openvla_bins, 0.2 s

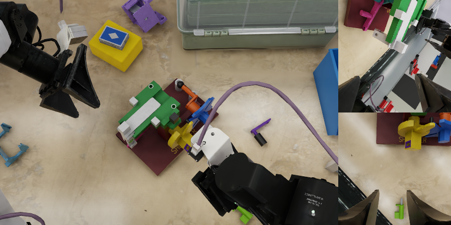R 84 130 699, -50 -16 85, 68 -68 27, 44. L -174 -14 737, 75 42 51, 63 -22 -74, 89. Camera 849, -1 -37 -93

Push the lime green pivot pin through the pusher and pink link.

154 151 145 117 137 125 127 128 128 128 128 128 128 254
